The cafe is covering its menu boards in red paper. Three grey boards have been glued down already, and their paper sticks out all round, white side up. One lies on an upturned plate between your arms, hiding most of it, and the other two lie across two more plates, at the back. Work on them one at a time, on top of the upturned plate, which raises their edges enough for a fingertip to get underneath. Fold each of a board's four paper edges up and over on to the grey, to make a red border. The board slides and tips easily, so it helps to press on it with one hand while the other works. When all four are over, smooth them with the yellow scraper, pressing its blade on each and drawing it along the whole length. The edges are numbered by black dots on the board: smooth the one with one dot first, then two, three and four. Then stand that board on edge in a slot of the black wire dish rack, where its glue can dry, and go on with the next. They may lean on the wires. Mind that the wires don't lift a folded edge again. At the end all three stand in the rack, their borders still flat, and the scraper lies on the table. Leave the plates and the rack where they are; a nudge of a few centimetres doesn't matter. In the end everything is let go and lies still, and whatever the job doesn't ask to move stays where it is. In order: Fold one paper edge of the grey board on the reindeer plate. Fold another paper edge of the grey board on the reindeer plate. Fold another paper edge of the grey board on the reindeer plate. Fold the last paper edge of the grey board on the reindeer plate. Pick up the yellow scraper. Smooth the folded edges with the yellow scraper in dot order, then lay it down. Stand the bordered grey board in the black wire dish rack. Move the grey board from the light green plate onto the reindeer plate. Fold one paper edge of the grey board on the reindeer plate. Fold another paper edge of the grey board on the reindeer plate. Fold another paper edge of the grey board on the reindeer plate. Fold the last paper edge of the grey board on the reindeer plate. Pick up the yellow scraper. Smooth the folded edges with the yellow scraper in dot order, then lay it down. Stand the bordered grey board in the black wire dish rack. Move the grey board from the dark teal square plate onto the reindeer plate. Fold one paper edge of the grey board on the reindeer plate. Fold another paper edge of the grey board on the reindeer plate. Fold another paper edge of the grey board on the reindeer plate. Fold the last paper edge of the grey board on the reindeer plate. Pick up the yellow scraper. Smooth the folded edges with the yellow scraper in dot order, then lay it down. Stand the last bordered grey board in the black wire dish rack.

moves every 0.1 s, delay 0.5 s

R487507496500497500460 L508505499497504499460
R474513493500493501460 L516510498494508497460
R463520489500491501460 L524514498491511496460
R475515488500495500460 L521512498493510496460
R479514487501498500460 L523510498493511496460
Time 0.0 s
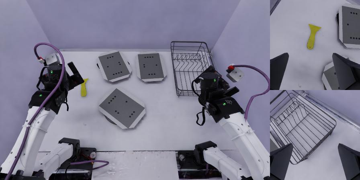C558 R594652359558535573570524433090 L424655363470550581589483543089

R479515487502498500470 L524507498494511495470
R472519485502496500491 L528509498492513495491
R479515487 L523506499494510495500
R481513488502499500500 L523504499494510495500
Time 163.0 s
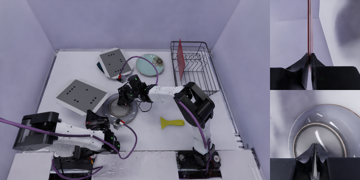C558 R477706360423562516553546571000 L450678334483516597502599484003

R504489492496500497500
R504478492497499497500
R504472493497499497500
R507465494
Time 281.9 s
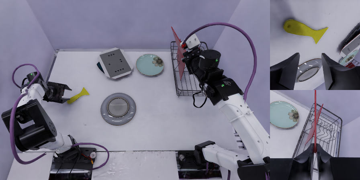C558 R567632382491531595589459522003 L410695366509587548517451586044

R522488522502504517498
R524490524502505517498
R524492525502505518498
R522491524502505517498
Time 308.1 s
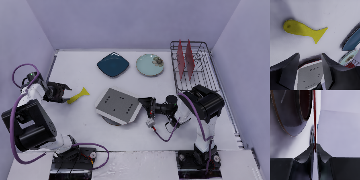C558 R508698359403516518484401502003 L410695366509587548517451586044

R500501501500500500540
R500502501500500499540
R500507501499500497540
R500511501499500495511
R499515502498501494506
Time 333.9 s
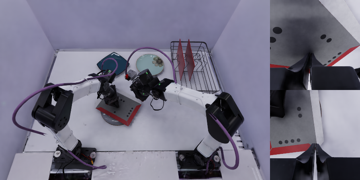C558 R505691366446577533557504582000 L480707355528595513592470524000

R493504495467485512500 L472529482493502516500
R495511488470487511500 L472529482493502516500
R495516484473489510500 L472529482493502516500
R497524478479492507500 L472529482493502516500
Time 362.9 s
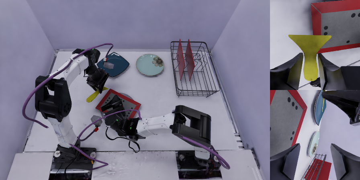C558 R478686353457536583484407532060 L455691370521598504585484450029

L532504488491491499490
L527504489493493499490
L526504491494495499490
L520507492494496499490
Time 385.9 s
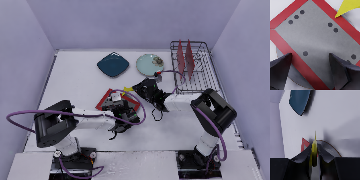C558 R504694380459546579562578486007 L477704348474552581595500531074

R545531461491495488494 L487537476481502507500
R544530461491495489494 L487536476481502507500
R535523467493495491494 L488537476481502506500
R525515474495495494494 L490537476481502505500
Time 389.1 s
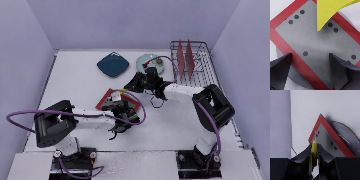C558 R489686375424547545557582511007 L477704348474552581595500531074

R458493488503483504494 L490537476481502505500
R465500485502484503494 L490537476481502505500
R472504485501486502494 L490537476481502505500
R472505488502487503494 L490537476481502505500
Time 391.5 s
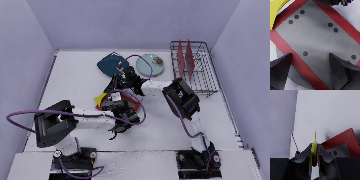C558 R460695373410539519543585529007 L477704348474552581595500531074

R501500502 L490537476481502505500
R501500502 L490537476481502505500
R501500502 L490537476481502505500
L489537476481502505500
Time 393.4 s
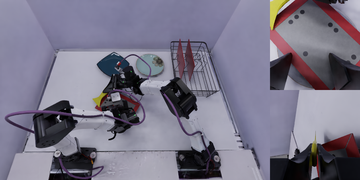C558 R460696377408537516540586532007 L477704347474552581595500531074

R532524534496503492494 L487534475481502507500
R533524535496503492494 L487534475481502507500
R534524535497503492494 L487534475481502507500
R529518528496501493494 L488535475481502506500
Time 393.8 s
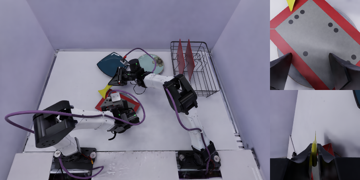C558 R466696389409537518541585532007 L477704347474552581595500531074

R523512521496500495494 L489535475481502506500
R517506512496499496494 L492527482486502504500
R512499505496499497494 L495518489491501503500
R506487499496498499494 L499509495496501502500
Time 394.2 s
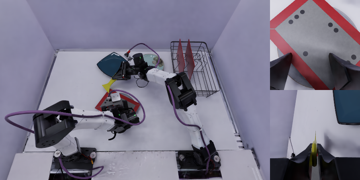C558 R471696399409536518541585533007 L477704347474552581595500531074

R503477499497497501494 L502501503501500500500
R505466494498497501494 L502484503
R509457489498498500494 L502468502
R514463483499497499494 L503466503498501500500
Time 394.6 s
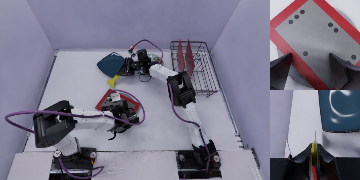C558 R477699407410540519544584532007 L476704347474552581595500531074

R516461480501497498494 L505471505498501499500
R517462480503496499494 L503484505496501501500
R516468483503497499494 L501494504495502503500
R515476485502497499494 L502494505496502502500
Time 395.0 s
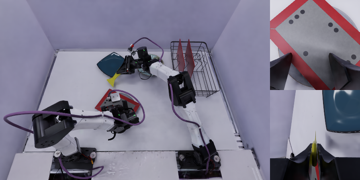C558 R477695407409539516542585531007 L475702346474553581595501530074

R514482486501498498494 L505492506497502500500
R513483486 L506490507
R513480487501498498494 L506490508498501500500
R513477487 L506491508
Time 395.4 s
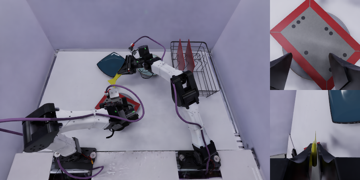C558 R479688402410540514543584535007 L476695346476555580596499530074

R511476490 L506492507
R510478491 L506494507
R509479494 L506494507
R508482494 L506494507
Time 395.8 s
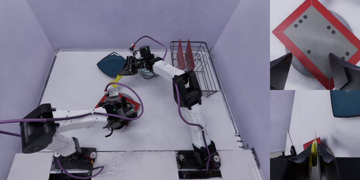C558 R481689399410542512544583535007 L476694346477558578596500529074

R508482494 L506494507
R508482495 L506495507
R507482496 L503499504
R504486498 L502501502
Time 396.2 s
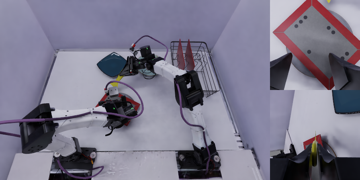C558 R482688398410543512544582537007 L475694346476559577596501528074

R502494498 L501503501
R500502498 L501503501
R499507498 L502502501
R499507499 L502501501
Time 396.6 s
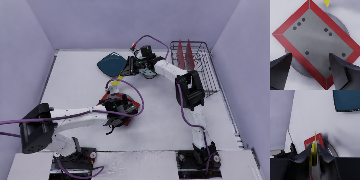C558 R483685397410543512544582537007 L477691348477558578596500528074

R499506500
R499505500
R499505500
R499505500
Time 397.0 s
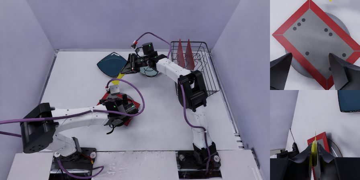C558 R484682397410542512543582538007 L477692348477559578596501528074

R499504500
R499504500
R499504501
R499503501
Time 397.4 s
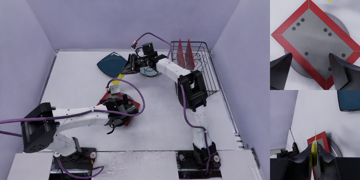C558 R484682397410542512543582537007 L477692348477558578596501528074

R499503501
R499503501
R499503501
R499503501
R499503501
R499502501
R507499488502497499494 L499499502495502498500
R515496475504494498494 L499498503491503497500
R522494463506492496494 L500498504487505495500
R518480471507494499494 L503496502489506495500
R520467472510493501494 L507495500488507494500
R522466471510492502494 L507495499487508494500
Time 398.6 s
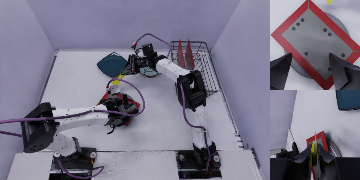C558 R484684397410543512544582537007 L477692348477559578596501528074

R528475463509491501494 L507496500485508493500
R523480472506493501494 L504497498488507495500
R523484471505493502494 L504497496487508495500
R524485468505492502494 L504496496485509495500
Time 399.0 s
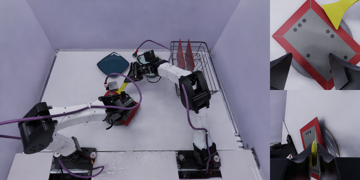C558 R489690388412548506546580538007 L475693350478566572596501528074

R529489459504491502494 L503495498483509494500
R522484470504493503494 L502496497487508496500
R517482468505493504494 L503500495486509496500
R514484463504493504494 L504504495484510497500
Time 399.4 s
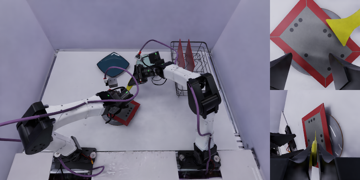C558 R495686379412547503543577547007 L476692352484574566597499525074

R515489454503492504494 L504503499482510496500
R507486452504492504494 L504507500484509496500
R498483452505492505494 L505511496486509496500
R492483454506493505494 L505514493488509497500
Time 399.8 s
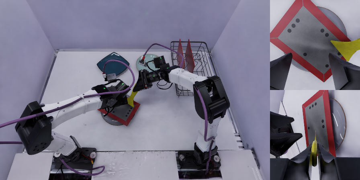C558 R502686370412547498539576552007 L477691353491581557598496521074

R487490456505494505494 L506520494491507497500
R485497461504496504494 L505526495494506497500
R489511477503499503494 L505527496494504498500
R493522490502500502494 L503528495494504500500
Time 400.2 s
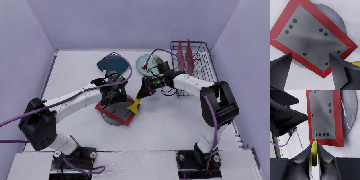C558 R507686356412546494536576553007 L476692356496588547598495518074

R497516501503502502494 L503525496493503502500
R498509504502502501494 L502524495493503502500
R499503503 L501522495493503502500
R499499503 L502521495493503502500
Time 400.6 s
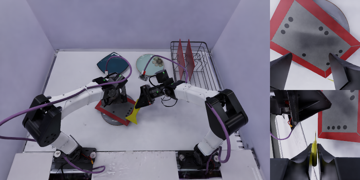C558 R504687344411544488530576558007 L477696355498591542599495515074

R500500502 L499519491492503502500
L496518487491502502500
L492520481490502504500
L489522477488502505500
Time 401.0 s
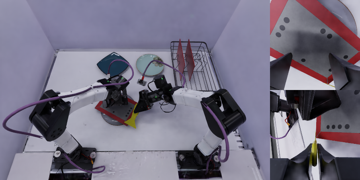C558 R502691342410543488528575560007 L477704355494593537599500515074

L487524475487502505500
L486525474487502506500
L485526472486503506500
L483528470485503507500
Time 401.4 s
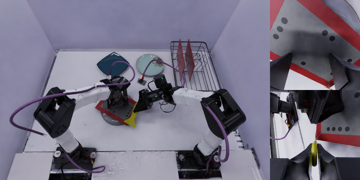C558 R502691342410542489528575560007 L477706355493593535599502515074

L482529468484503507500
L480531466483503508500
L479532463482503509500
L478533462482503509500
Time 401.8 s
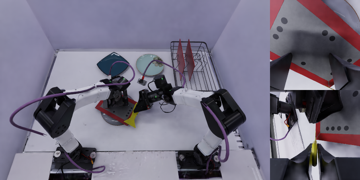C558 R502692342410543489529575559007 L477706355494594535599501515074

L479533463482503509500
L479533464483503509500
L479533464483503509500
L479533464483503509500
L479533464483503509500
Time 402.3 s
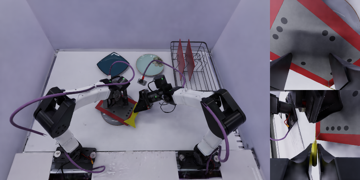C558 R502692342410543489529575559007 L477706355494594534599501515074

L479533463483503509500
L479533464483503509500
L479533463483503509500
L479533463483503509500
R500504499 L476535462482502509500
R500509498 L473537461481500509500
R501513499501501498494 L473537461481500509500
R502515502502502496494 L474536462482501510500
R503514510504503495494 L474532462482501510500
R504517515506505494494 L474529462483501510500
R509516523506504494494 L474529461483501510500
R514515532507503494494 L473530460482501511500
R519515541507503494494 L473530460482501511500
R524516548506503494494 L473531460482501511500
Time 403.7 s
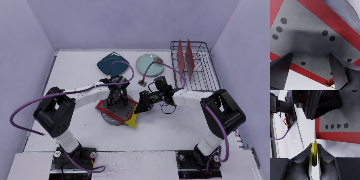C558 R503693341410543489530575559007 L477706355495594533599500515074

R525517545505501494494 L472531460482501511500
R525518541504500494494 L472531460482501511500
R526518539504499494494 L472531460482501511500
R527519538503499494494 L473531460482501511500
R528519538503498494494 L472531460482501511500
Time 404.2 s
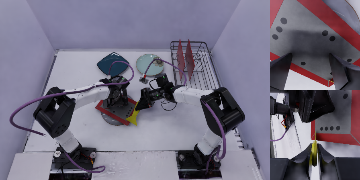C558 R506693349410544493531574560007 L477706355495594534599500515074

R528520537503498494494 L473531460482501511500
R528520536503498493494 L473531460482501511500
R528520535503498493494 L473531460482501511500
R524516528501498495494 L473533460482501511500
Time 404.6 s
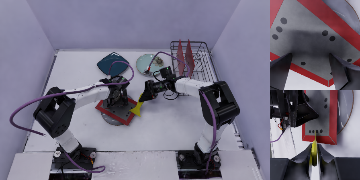C558 R511692361410544494531573561007 L477706355495594534599500515074

R520512520499497497494 L473534460482501511500
R514500510496497500494 L473534460482501511500
R507484502492497503494 L473534460482501511500
R503483498493497504494 L473533461482501510500
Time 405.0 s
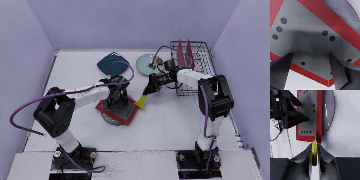C558 R517692372410544493531572562007 L477706355495594534599500515074

R502479496494498504494 L473533461482501510500
R502481494495498503494 L474533461482501510500
R502478495496498503494 L474532462482501510500
R501475498498499503494 L474532462482501510500
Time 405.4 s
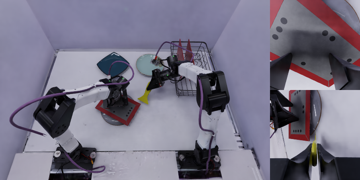C558 R521693378412547493533570563007 L477706355495594534599500515074

R501476498499499503494 L474533461482501510500
R501479495505498500494 L473533461482501511500
R501479494510497496494 L473533461482501511500
R501480494514497495494 L474533461482501510500
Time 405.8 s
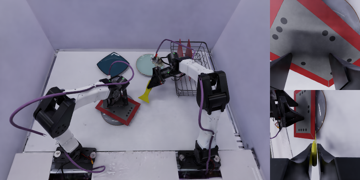C558 R521689377412546491532572561007 L477706355495594534599500515074

R502487491515497492494 L473534460482501511500
R501497488515496490494 L473534460482501511500
R500504490515496489494 L474533461482501510500
R499505495511497492494 L474533461482501510500
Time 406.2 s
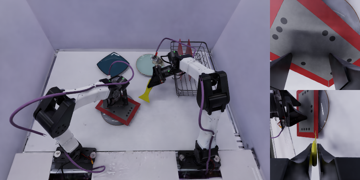C558 R522685377412547491532571562007 L477706355495594534599500515074

R500503500508498495494 L474533461482501510500
R501502503505499497494 L474533462482501510500
R501502502503499498494 L474533461482501510500
R500501500503499499494 L474533461482501510500
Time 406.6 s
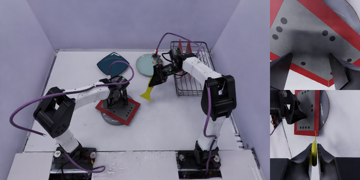C558 R522681374416554497535559572007 L477706355495594534599500515074

L474533461482501510500
L474532462482501510500
L474533462482501510500
R499498500 L474533461482501510500
